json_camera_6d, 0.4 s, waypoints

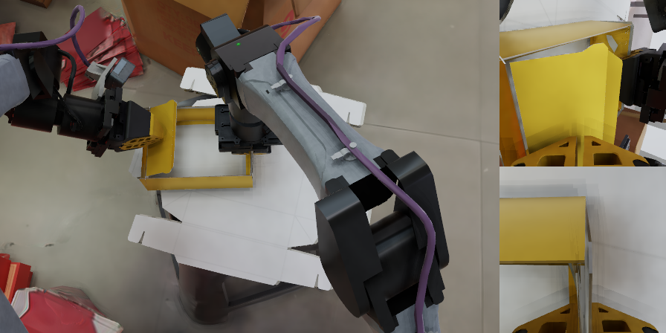R 2 -31 729, 2 36 93, 100 -2 -1, 3. L -141 -50 681, 86 15 49, 52 -32 -79, 0. Camera 700, 0 -34 -94
{"right": {"position": [0.002, -0.031, 0.729], "rotation": [-0.019, -0.934, 0.356, 1.000, -0.023, -0.007], "gripper": 0.003}, "left": {"position": [-0.141, -0.050, 0.681], "rotation": [-0.036, -0.935, 0.354, 0.516, -0.321, -0.794], "gripper": 0.000}}

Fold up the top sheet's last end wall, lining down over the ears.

{"right": {"position": [0.002, -0.031, 0.729], "rotation": [-0.016, -0.935, 0.355, 1.000, -0.023, -0.016], "gripper": 0.000}, "left": {"position": [-0.142, -0.048, 0.684], "rotation": [-0.031, -0.935, 0.354, 0.524, -0.317, -0.790], "gripper": 0.000}}
